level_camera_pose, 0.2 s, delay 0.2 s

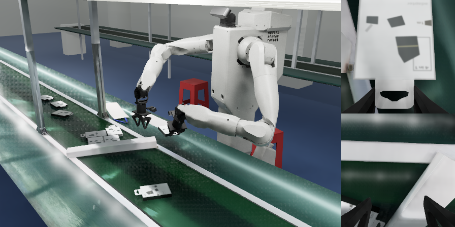R -176 771 1893, -1 100 1, 67 1 -74, 64. L 20 790 1816, -19 84 50, 93 -1 36, 43. Camera 879, 0 34 94, 100 0 0
R456693723499600501567501426064 L505697704481584550593499536043

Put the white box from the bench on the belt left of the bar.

R450693720505600502542500409059 L508697689478584549591500541039
